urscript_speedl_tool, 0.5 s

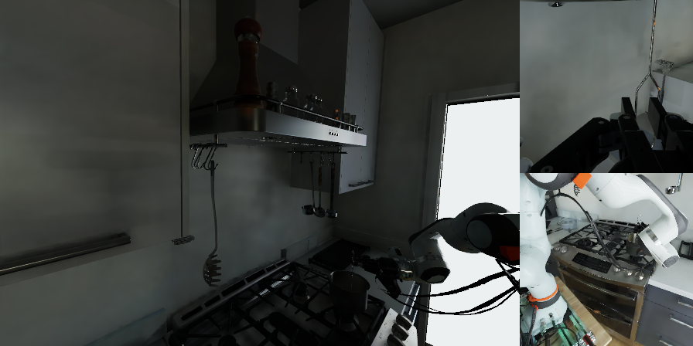R 419 458 870, -99 -8 11, -11 -4 -99, 21. Camera 703, 0 9 100, 100 -2 0

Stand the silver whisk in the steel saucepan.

speedl(in_tool([0.044, 0.000, -0.005, 0.00, 0.00, 0.00]), a=5)
rq_move(255)
